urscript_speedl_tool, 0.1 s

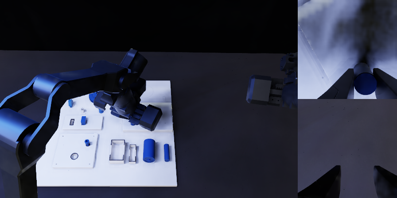R 314 493 441, 13 71 69, 98 0 -18, 27. L -52 657 493, 14 96 25, 89 0 -46, 13. Camera 705, 0 76 65, 100 0 0

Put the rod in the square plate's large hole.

speedl(in_tool([0.000, 0.000, 0.000, 0.00, 0.00, 0.00]), a=5) # right
rq_move(171) # right
speedl(in_tool([0.017, -0.010, -0.114, 0.01, -0.02, -0.04]), a=5) # left
rq_move(243) # left
